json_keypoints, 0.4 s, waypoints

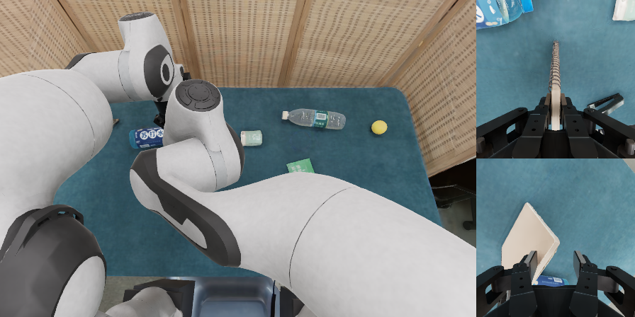R 380 180 243, -3 31 -95, -57 78 27, 44. L 484 180 212, -31 -15 -94, 5 -99 14, 9. Camera 157 8 879, 37 2 -93, 6 -100 0
{"right": {"points": [383.2, 143.2, 356.8, 398.3, 155.0, 234.1, 362.1, 204.9, 251.1]}, "left": {"points": [521.4, 197.3, 324.5, 485.0, 165.5, 213.7, 483.6, 194.1, 209.7]}}

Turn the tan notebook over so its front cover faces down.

{"right": {"points": [377.1, 137.5, 366.5, 392.4, 149.5, 243.9, 356.2, 199.3, 260.9]}, "left": {"points": [523.5, 196.3, 329.4, 486.9, 169.3, 217.9, 485.8, 189.1, 215.2]}}
